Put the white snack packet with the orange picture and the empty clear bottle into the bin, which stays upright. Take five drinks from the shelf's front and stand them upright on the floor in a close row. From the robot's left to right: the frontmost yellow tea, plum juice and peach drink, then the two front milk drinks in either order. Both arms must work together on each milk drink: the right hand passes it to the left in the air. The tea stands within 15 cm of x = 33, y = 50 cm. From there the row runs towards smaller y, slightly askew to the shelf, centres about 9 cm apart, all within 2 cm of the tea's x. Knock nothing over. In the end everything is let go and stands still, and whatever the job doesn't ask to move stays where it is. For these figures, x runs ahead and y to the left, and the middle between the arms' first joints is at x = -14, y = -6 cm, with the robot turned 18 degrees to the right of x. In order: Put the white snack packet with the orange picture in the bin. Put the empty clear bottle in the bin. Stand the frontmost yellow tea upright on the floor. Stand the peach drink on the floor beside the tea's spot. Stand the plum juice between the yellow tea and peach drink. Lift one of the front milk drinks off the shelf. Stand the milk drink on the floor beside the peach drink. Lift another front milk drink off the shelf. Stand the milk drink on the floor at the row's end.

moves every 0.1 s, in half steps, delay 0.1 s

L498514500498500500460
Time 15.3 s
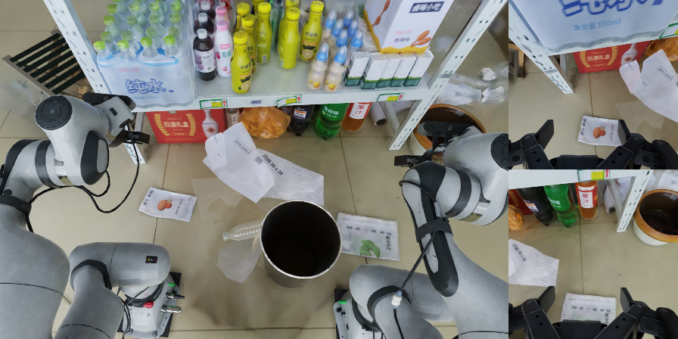C558 R619688372506587550600499491089e585648224 L409688392501587549600503492089e413648241

L494528498496500500460
L488558497490502501460
L480582497486502501472
L470614498482504503489
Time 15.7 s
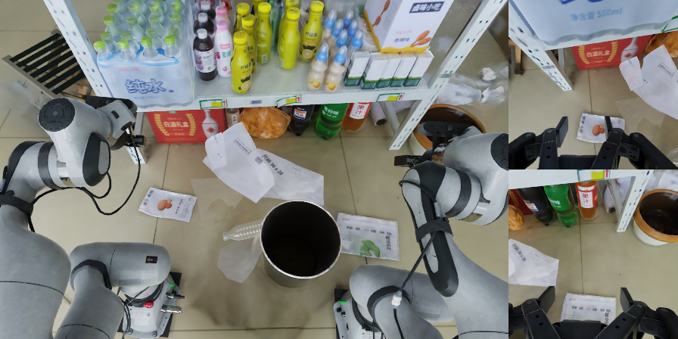C558 R619688372506587550600499491089e585648224 L409693391502589546600502492051e413647241

L462638499478506504495
L454660499473508506500
L450674498471508506500
L448680498469508508500
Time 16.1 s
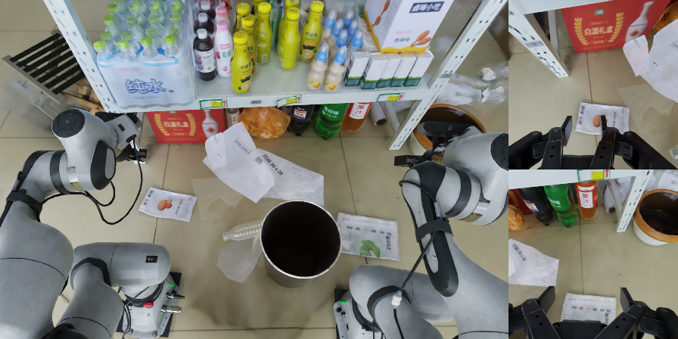C558 R619688372506587550600499491089e585648224 L406713390503593536599501490043e412642247

L448684498469508508500
L448686496467508508500
L446686496465508508500
L446680496467508508500
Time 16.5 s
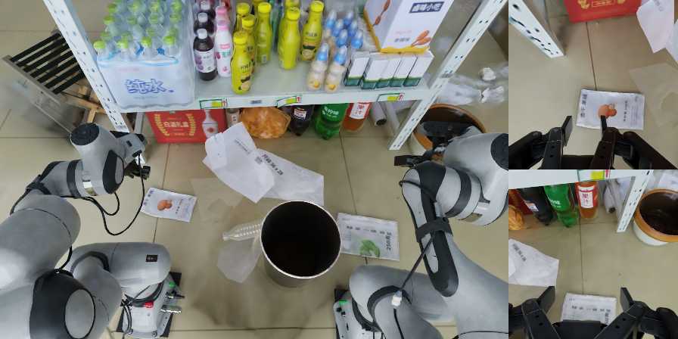C558 R619688372506587550600499491089e585648224 L401740388503598522599500487043e412629265

L446674498467510508500
L452650501471510506500
L456628505475508506500
L467594512482508505500
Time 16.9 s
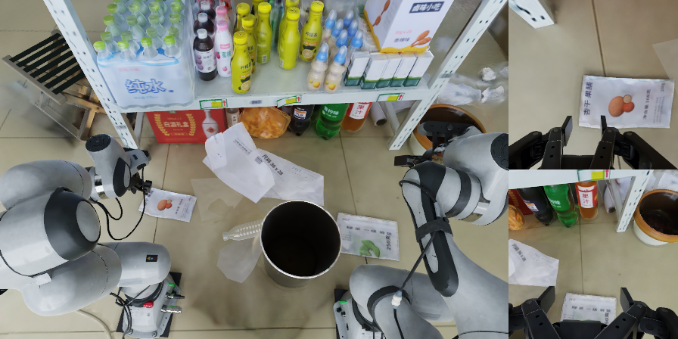C558 R619688372506587550600499491089e585648224 L395764385501600507599500485043e410620294

L479568515488506503500
L489538515492506501500
L497516514
L499502512
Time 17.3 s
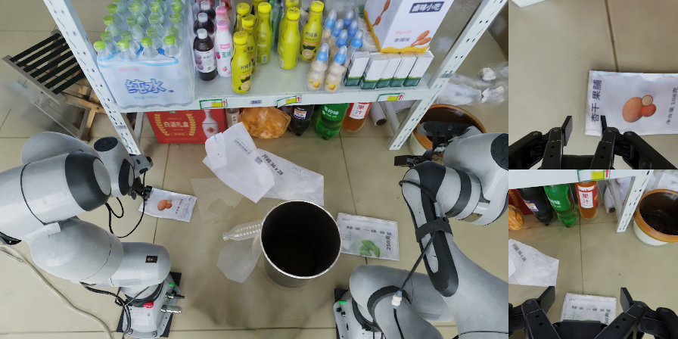C558 R619688372506587550600499491089e585648224 L392775385499600499598501482043e409620312

L501496508
L504496506
L504498504
L504498504
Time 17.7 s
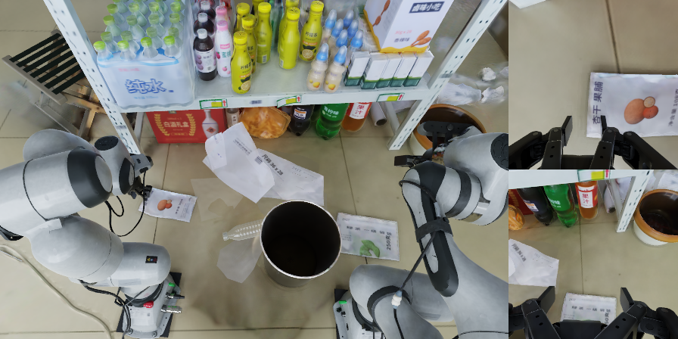C558 R619688372506587550600499491089e585648224 L391775386499600499598501482043e409620314

L504498504
hold
hold
hold
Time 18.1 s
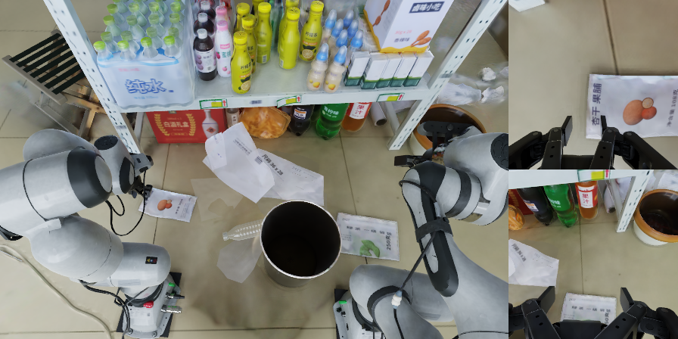C558 R619688372506587550600499491089e585648224 L392775387499600499598501481043e409620314

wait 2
L502504498
L506508498
L508510499
L510516497
L512520497
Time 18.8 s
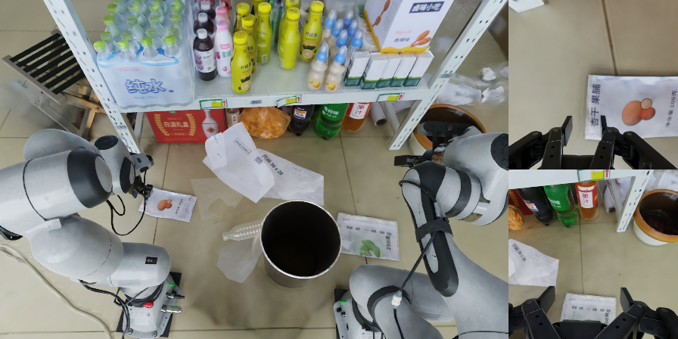C558 R619688372506587550600499491089e585648224 L392775387500600500598500481043e410620314

L512522497
L512524497
L512526495
L512524495
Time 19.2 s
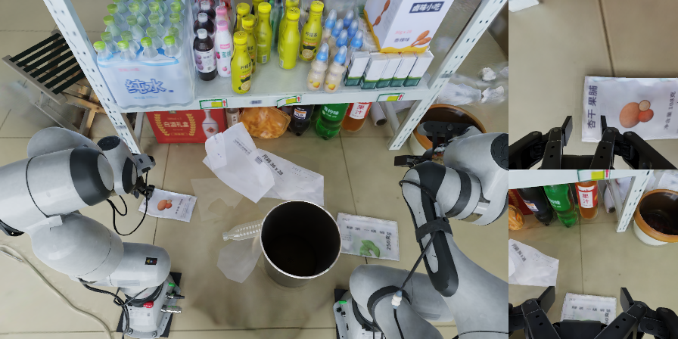C558 R619688372506587550600499491089e585648224 L394777387500600499598500481043e410621316

L510524495
L510526495502502500500
L510524497
L508526495
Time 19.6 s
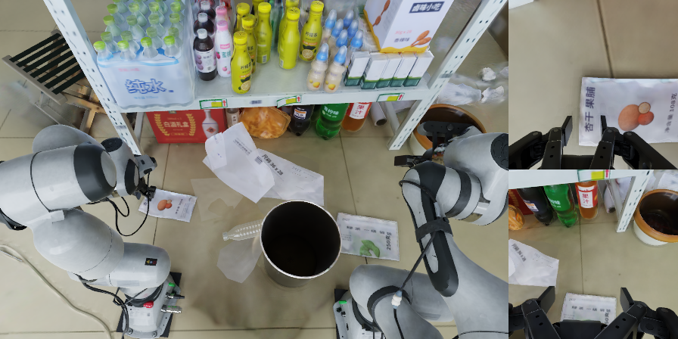C558 R619688372506587550600499491089e585648224 L395779387500600500598500481043e410621319

L508528495
L506526494
L506528494
L506528494
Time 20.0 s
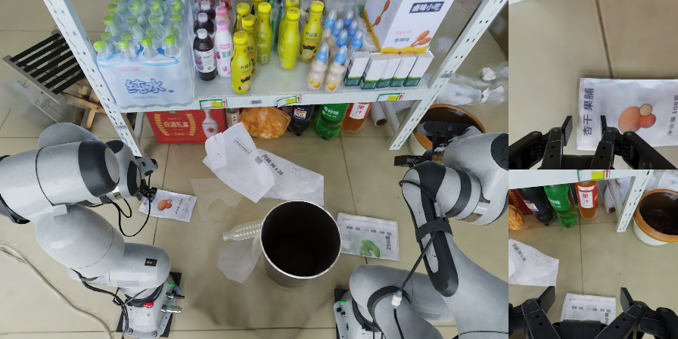C558 R619688372506587550600499491089e585648224 L395781387500600500598500481043e411622322

L506526496
L506526496
L504528496
L504526498
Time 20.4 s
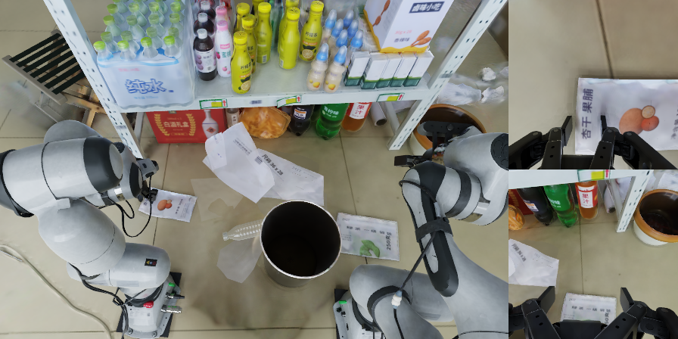C558 R619688372506587550600499491089e585648224 L395783387500600500598500481043e411622325

L500500500500500500500
L500500500
hold
hold
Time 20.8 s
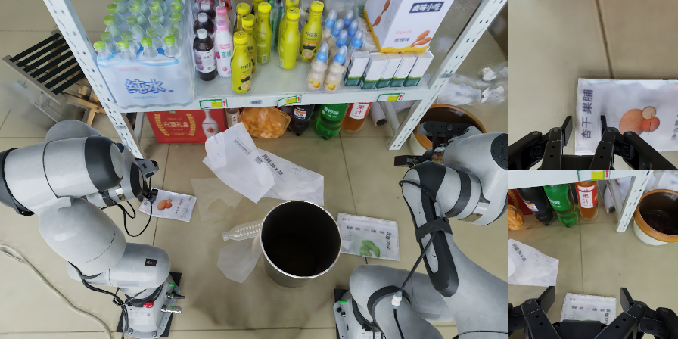C558 R619688372506587550600499491089e585648224 L395784387501600501598499481043e411623325

hold
L500500498500500500460
L500502498500500500460
L500502498500500500460
L500504494498500500474
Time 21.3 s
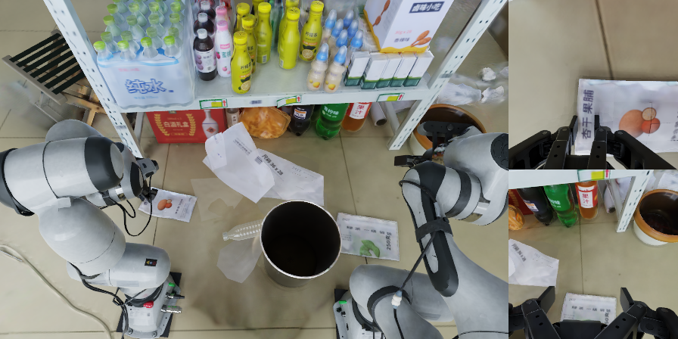C558 R619688372506587550600499491089e585648224 L395783388501600501598499481017e411622325

L501504492498500500491
L501504492498500500491
L501504492498500500491
L501504492
L501504492
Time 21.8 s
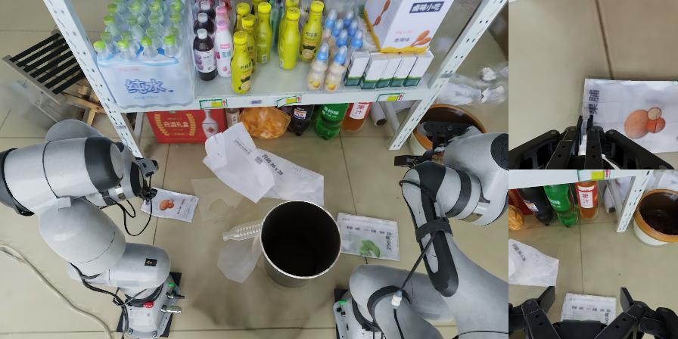C558 R619688372506587550600499491089e585648224 L395783388501600501598499480009e411622325

L500504494
L500504494
L500504494
L500504494
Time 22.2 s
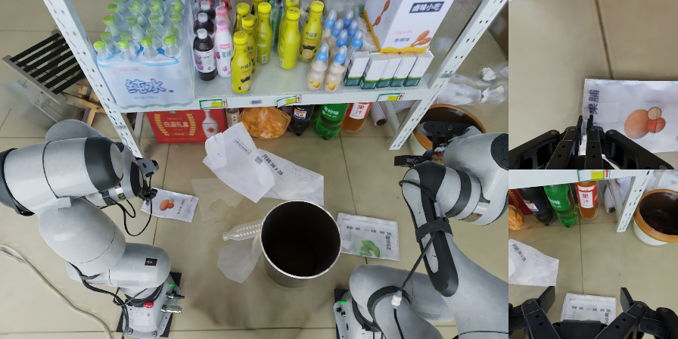C558 R619688372506587550600499491089e585648224 L395784387501600501598499480009e411622325

L502488494
L504472494
L513438493
L519404493
L524356502
L529316508510498499491
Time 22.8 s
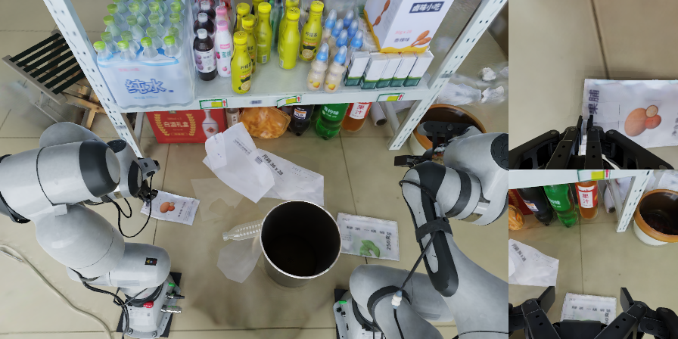C558 R619688372506587550600499491089e585648224 L397780385500600496598499480009e411621318

L537286509512500499491
L542272507514502499491
L552274504516510499491
L562282500516516497491
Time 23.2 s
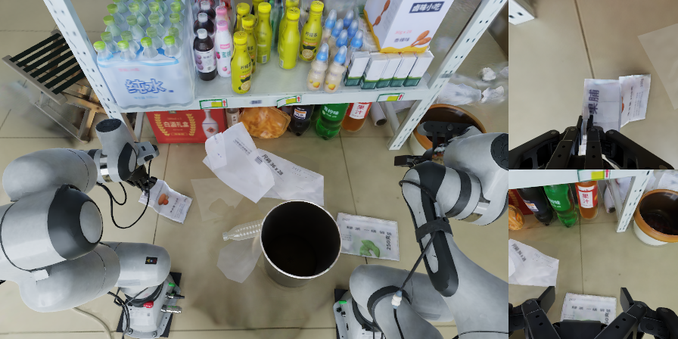C558 R619688372506587550600499491089e585648224 L403754385502600495598497478009e410621290

L586302500514532495491
L614316500515544489491
L638346504513558485491
L648370503511566481491
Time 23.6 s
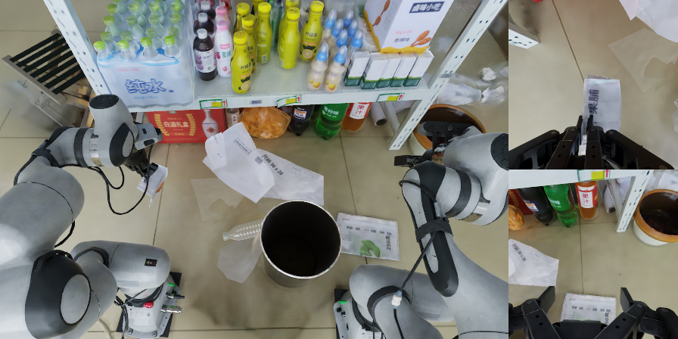C558 R619688372506587550600499491089e585648224 L413727383501600499593498464009e409627269

L648390503509572481491
L646400500509574481491
L644402500509574481491
L642400498510574479491
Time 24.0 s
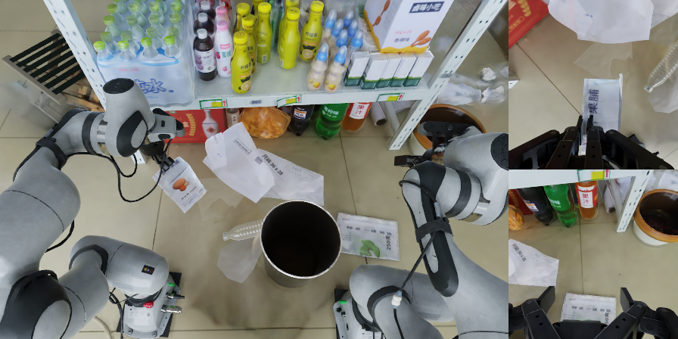C558 R619688372506587550600499491089e585648224 L433714383507600501575495434009e402629267

L643400496508574478491
L643400496508574478491
L642400498505574480491
L644404502505574482491
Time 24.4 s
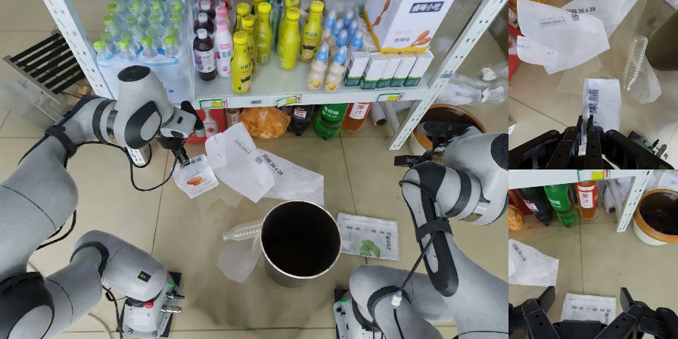C558 R619688372506587550600499491089e585648224 L452702381515599500545494411009e396629270

L646406504503574482491
L648406507503574482491
L648406507501574484491
L648406507501572484491
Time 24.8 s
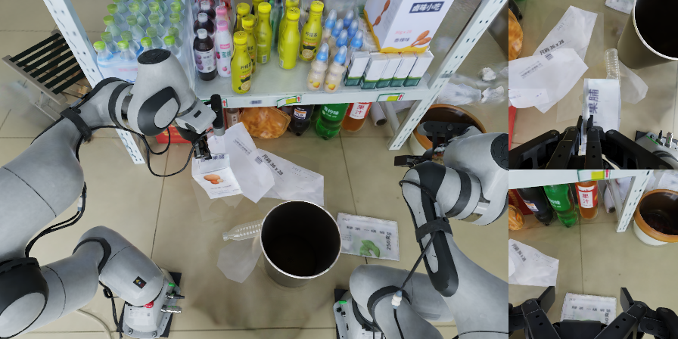C558 R619688372506587550600499491089e585648224 L471691380521598497509495401009e395626279

L644406506501570484491
L638408506501568484491
L622418507501560484491
L606424508501552486491
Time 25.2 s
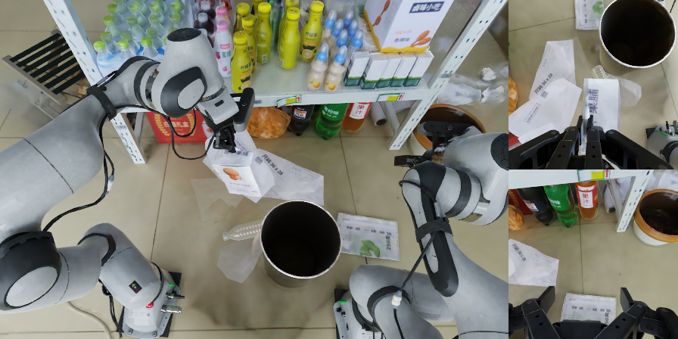C558 R619688372506587550600499491089e585648224 L489681379524597491474497403009e400622290

L582436508501540486491
L564446507499530488491
L544456505499520490491
L530464502499512490491
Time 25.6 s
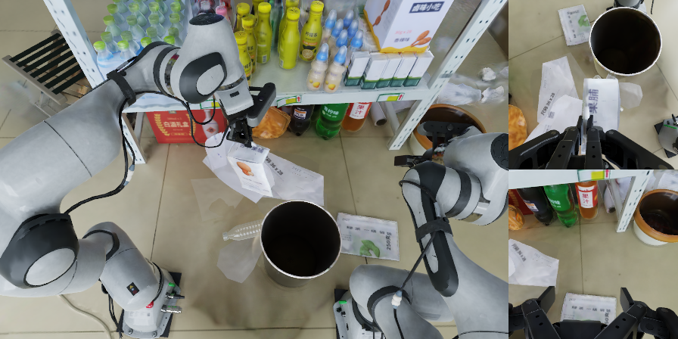C558 R619688372506587550600499491089e585648224 L499676379524596487457499410009e406620297

L522468502499508492491
L518470499497506492491
L518470499497504492491
L518472501499504492491
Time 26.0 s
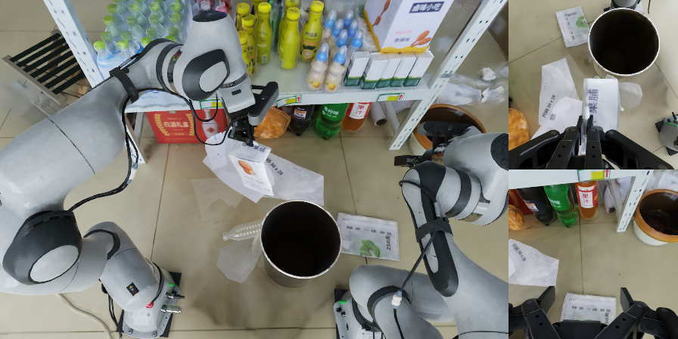C558 R619688372506587550600499491089e585648224 L500674379524596486454499411009e407620298

L516476503499504492491
L512486501
L506494500
hold
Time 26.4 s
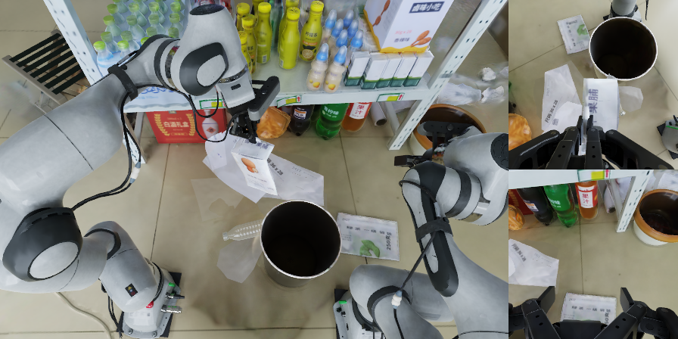C558 R619688372506587550600499491089e585648224 L502671380527595485453500412009e407620299

hold
hold
hold
hold
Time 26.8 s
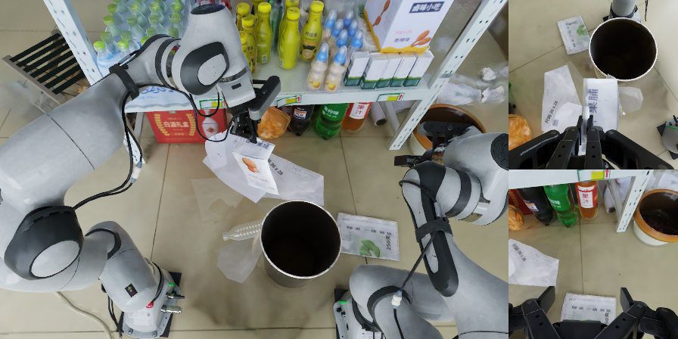C558 R619688372506587550600499491089e585648224 L503671380527595485452500412009e407620300

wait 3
L509498489500504500491
L520496477498508498491
L539492453496520496491
L559488434494528494491
L583482410493538491491
L600480395491546489491
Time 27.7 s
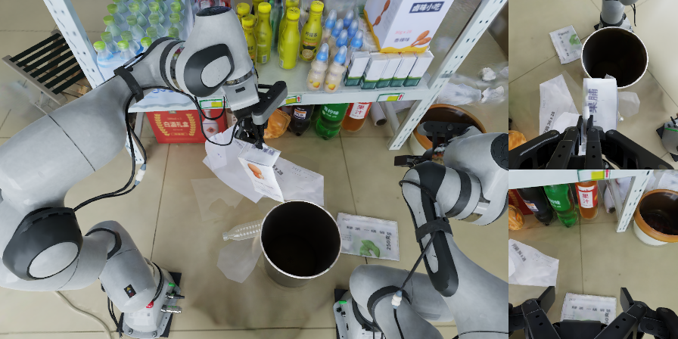C558 R619688372506587550600499491089e585648224 L508670372529593479443499418009e407620300

L608486389489550489491
L610494390491550489491
L593532410496540496491
L575568427502530500491
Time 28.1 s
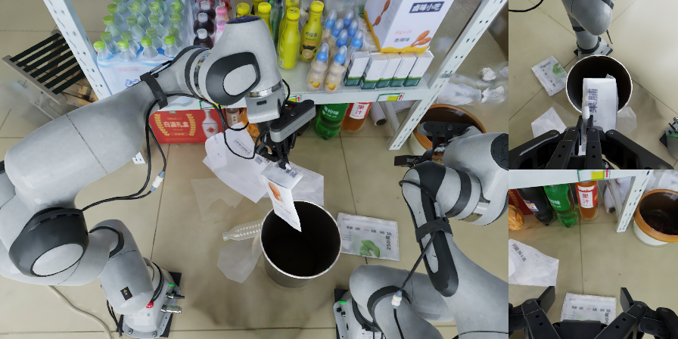C558 R619688372506587550600499491089e585648224 L523667354528590467425500434009e411619303

L552610448508518505491
L535640460512508507491
L520660467515502509491
L508670473519500509491
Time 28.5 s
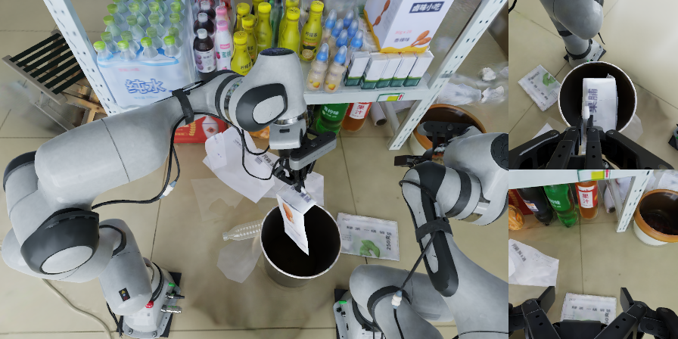C558 R619688372506587550600499491089e585648224 L533681345523591465418499443009e417619304

L502672474523500512491
L500672476525500512491
L500670476525500514491
L502668476525498514491
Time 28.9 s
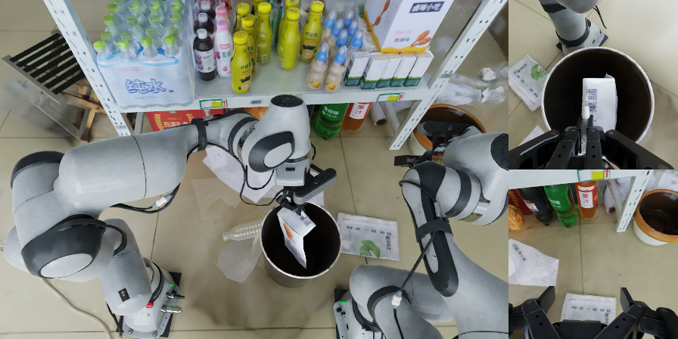C558 R619688372506587550600499491089e585648224 L536706339519594471418499443009e419619304

L506666478525498514491
L508662478525498514491
L507644482523498514491
L505626484521498512491
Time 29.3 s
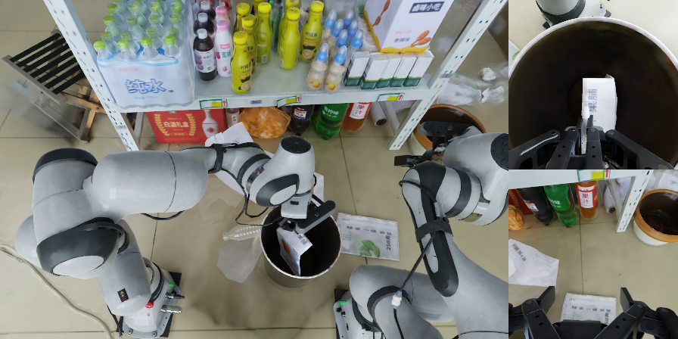C558 R619688372506587550600499491089e585648224 L537730334513597480418499443009e426620305

L505594490517498509491
L502570496514498505491
L498540502512500503491
L496520506510500501491
